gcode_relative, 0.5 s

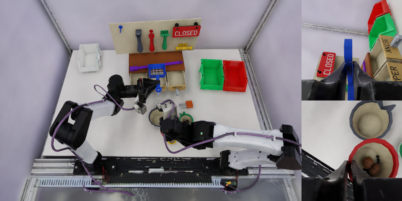R 133 -18 167, 60 45 -66, 50 -86 -12, 8. L 328 7 226, 5 -100 1, -17 -2 -98, 9. Camera -166 14 957, 49 3 -87, 1 -100 -3

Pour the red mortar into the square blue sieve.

T1 G91 G1 X29.9 Y-14.1 Z26.9 A-0.7 B2.8 C-1.7 S0.0
T2 G91 G1 X-1.7 Y-1.4 Z-24.4 A1.3 B1.5 C0.2 S0.0
